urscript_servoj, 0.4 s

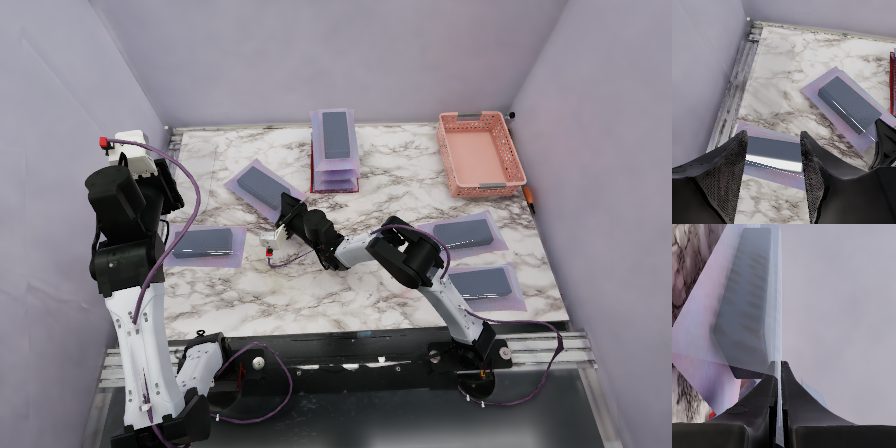R joints 52 138 78 56 4 -91, 426 160 87, 67 74 -8, 4 7 100, 2. L joints 12 54 77 -39 1 0, 285 363 370, 94 18 -30, 18 -98 0, 41. Camera -148 45 959, 49 -3 -87, -4 -100 1
servoj([0.9001, 2.4090, 1.3595, 0.9759, 0.0687, -1.5926]) # right
rq_move(248) # right
servoj([0.2041, 0.9478, 1.3373, -0.6862, 0.0240, -0.0064]) # left
rq_move(132) # left

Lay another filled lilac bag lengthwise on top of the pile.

servoj([0.9101, 2.3113, 1.3585, 0.9750, 0.0799, -1.5951]) # right
rq_move(255) # right
rq_move(129) # left
